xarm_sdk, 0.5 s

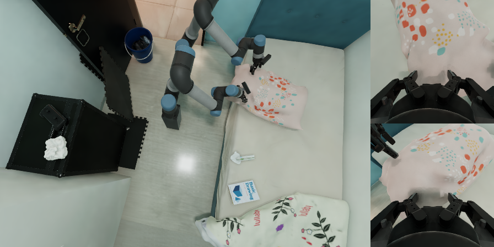R 570 -41 608, 51 34 -79, 55 -83 0, 85. L 641 186 625, 32 -20 -93, -55 -84 0, 85. Camera 221 -673 1881, -5 23 -97, 98 21 0
right.set_servo_cartesian([569.6, -40.9, 607.8, -179.9, -37.8, 33.5])
right.set_gripper_position(849)
left.set_servo_cartesian([640.9, 186.1, 624.7, -179.8, -22.1, -33.3])
left.set_gripper_position(849)

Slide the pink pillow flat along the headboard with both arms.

right.set_servo_cartesian([594.8, -25.2, 580.5, -180.2, -38.1, 33.5])
left.set_servo_cartesian([657.1, 183.3, 586.8, -179.9, -21.8, -33.1])
